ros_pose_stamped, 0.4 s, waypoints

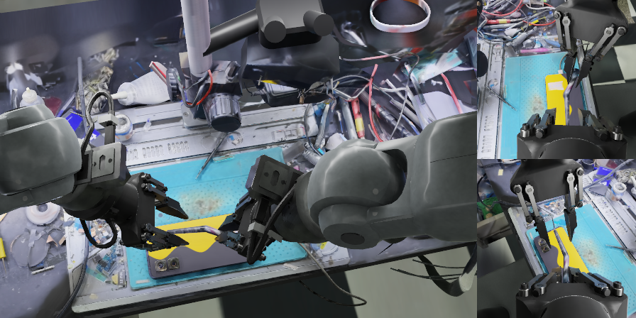R 378 -22 88, 19 43 -88, 91 -42 -1, 14. L 394 28 88, -6 -49 -87, -99 11 0, 38. Camera 111 -2 955, 40 -6 -92, -16 -99 0
right_pose: {position: {x: 0.3783, y: -0.0224, z: 0.0885}, orientation: {x: -0.819, y: -0.519, z: -0.204, w: 0.135}}
right_gripper: {position: 0.0138}
left_pose: {position: {x: 0.3945, y: 0.0285, z: 0.0879}, orientation: {x: 0.646, y: -0.718, z: 0.170, w: 0.193}}
left_gripper: {position: 0.0376}

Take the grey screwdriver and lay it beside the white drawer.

right_pose: {position: {x: 0.3804, y: -0.0113, z: 0.0892}, orientation: {x: -0.819, y: -0.518, z: -0.205, w: 0.136}}
right_gripper: {position: 0.0000}
left_pose: {position: {x: 0.3942, y: 0.0286, z: 0.0874}, orientation: {x: 0.647, y: -0.718, z: 0.170, w: 0.193}}
